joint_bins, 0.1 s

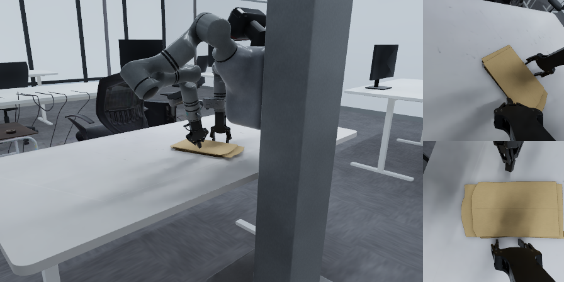R joints 53 109 -128 -86 -129 -95 137, 267 -84 16, -2 -1 -100, 94 34 -2, 63. L joints -20 -85 139 131 142 72 -239, 198 103 49, 18 -34 -92, -33 -91 27, 0. Camera -754 928 445, 70 -65 -29, -68 -73 0

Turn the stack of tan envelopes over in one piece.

128 128 128 128 128 128 128 254 136 132 130 127 132 114 144 0
